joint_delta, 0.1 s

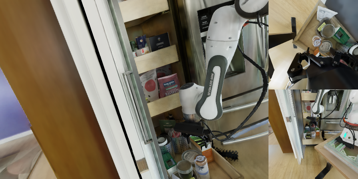R joints -4 24 10 -140 -15 164 101, 478 65 -160, 0 0 -100, 99 12 0, 84. Camera 79 689 456, 74 -60 -30, -67 -69 -28

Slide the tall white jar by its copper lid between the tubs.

done
